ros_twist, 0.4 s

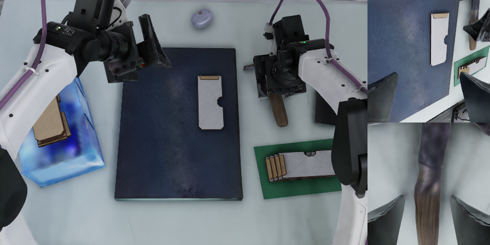R 449 -221 16, 32 4 -95, 14 -99 0, 62. L 421 84 177, 42 -51 -75, 3 -82 57, 84. Camera -4 2 880, 39 1 -92, 2 -100 0

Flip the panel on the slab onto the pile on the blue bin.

right_twist: {linear: {x: -0.003, y: 0.000, z: 0.034}, angular: {x: 0.00, y: -0.01, z: 0.00}}
right_gripper: {position: 0.065}
left_twist: {linear: {x: 0.000, y: 0.000, z: 0.000}, angular: {x: 0.00, y: 0.00, z: 0.00}}
left_gripper: {position: 0.084}
